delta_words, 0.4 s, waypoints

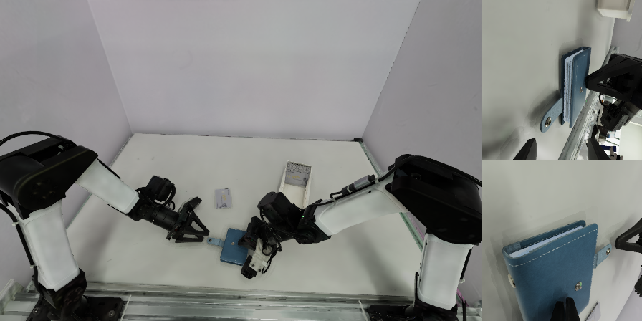R 19 635 375, -66 73 17, -71 -68 17, 0. L -106 627 393, 87 47 -17, 46 -88 -10, 41. Camera 664, 1 65 76, 100 -2 0

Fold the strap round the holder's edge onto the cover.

R right 8 down 7 near 5 tipnear 1 ccw 1 tipright 1 L right 4 down 6 tipleft 1 open 1
